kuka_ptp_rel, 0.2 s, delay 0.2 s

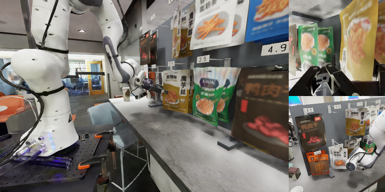R joints 7 13 29 -139 -105 112 147, 557 157 178, 82 -48 -31, 51 86 0, 59. Camera 316 -531 291, 13 97 -19, 99 -14 -3

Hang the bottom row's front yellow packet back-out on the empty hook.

PTP_REL {A1 0.35, A2 1.41, A3 -0.05, A4 0.23, A5 -0.87, A6 -1.58, A7 1.05}
GRIP(60.3)
